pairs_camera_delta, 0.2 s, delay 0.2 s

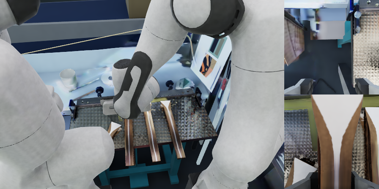R -64 95 872, 0 71 70, 99 -8 8, 32. L -399 92 768, 0 71 70, 99 -9 9, 56. Camera 744, 0 -72 -70

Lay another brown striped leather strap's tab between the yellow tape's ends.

R: position x=-3 y=+12 z=+32 rotation rx=-0.4 ry=-1.1 rz=-0.9 grip=-11 | L: position x=+0 y=+0 z=+0 grip=+1
